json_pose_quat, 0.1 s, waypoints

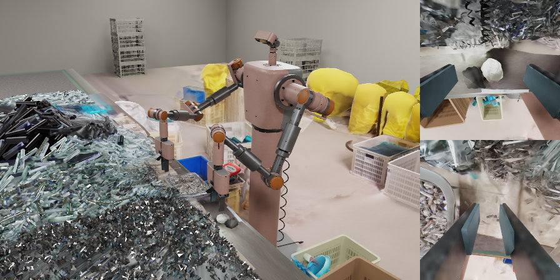R 549 -99 27, 1 1 -100, 28 -96 -1, 22. L 455 416 75, 1 0 -100, 4 -100 0, 78. Camera 952 1672 844, -33 -88 -34, -94 35 0
{"right": {"position": [0.549, -0.099, 0.027], "rotation": [0.005, -0.990, -0.140, -0.005], "gripper": 0.022}, "left": {"position": [0.455, 0.416, 0.075], "rotation": [0.001, 1.000, 0.018, 0.005], "gripper": 0.078}}

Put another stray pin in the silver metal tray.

{"right": {"position": [0.554, -0.103, 0.019], "rotation": [0.001, -0.993, -0.122, 0.000]}}
